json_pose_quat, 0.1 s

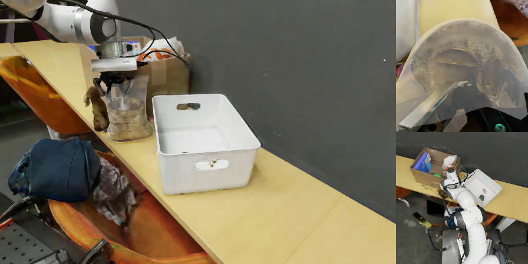R 724 212 150, 0 0 -100, -75 66 0, 40. Camera 172 -446 549, 73 42 -54, 52 -85 5
{"arm": {"position": [0.724, 0.212, 0.150], "rotation": [0.000, 0.412, -0.911, 0.002], "gripper": 0.040}}

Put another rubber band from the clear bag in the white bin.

{"arm": {"rotation": [0.000, 0.411, -0.912, 0.002], "gripper": 0.000}}
